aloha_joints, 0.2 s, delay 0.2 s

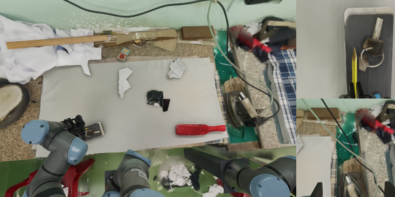R joints -73 -53 -112 -77 81 15, 376 -371 435, 50 -1 -87, -1 -100 1, 88. L joints -33 -84 -141 -45 90 131, 290 508 54, 0 -1 -100, -96 -28 1, 6. Camera 268 184 850, 21 -6 -98, -8 -100 4
[-0.574, -1.464, -2.465, -0.789, 1.572, 2.284, 0.07, -1.265, -0.923, -1.951, -1.337, 1.409, 0.269, 1.00]

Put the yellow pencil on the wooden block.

[-0.570, -1.479, -2.475, -0.764, 1.572, 2.289, 0.23, -1.265, -0.923, -1.951, -1.337, 1.409, 0.269, 1.00]
